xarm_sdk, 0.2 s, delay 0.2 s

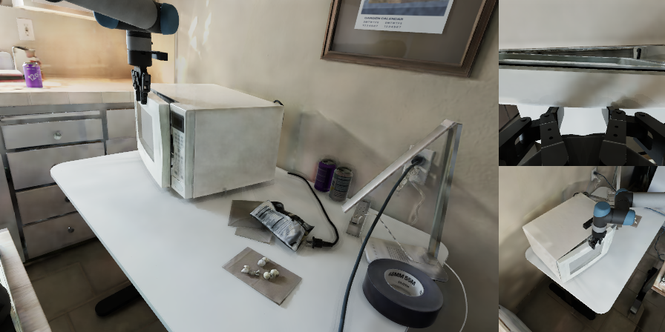R 557 423 294, 0 0 -100, -20 -98 0, 47. Camera 51 -521 490, 71 59 -38, 67 -73 11
arm.set_servo_cartesian([557.0, 423.1, 294.4, -179.9, -0.3, -11.6])
arm.set_gripper_position(469)

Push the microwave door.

arm.set_servo_cartesian([568.4, 421.2, 292.0, -180.1, -0.1, -11.5])
arm.set_gripper_position(467)
